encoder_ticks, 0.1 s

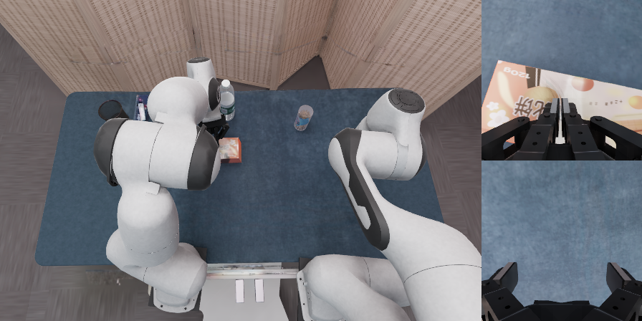R joints 0 -41 0 -155 0 112 46, 319 -247 290, -4 -1 -100, -100 1 4, 85. L joints -20 19 15 -126 -17 117 122, 433 176 85, -44 -15 -88, -34 94 2, 3. Camera -8 54 1109, 35 2 -94, 9 -100 1
2050,1585,2054,288,2050,3320,2571,85,1826,2267,2220,619,1854,3376,3437,3

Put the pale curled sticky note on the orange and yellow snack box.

2050,1585,2054,288,2050,3320,2571,85,1826,2259,2219,613,1847,3378,3439,0
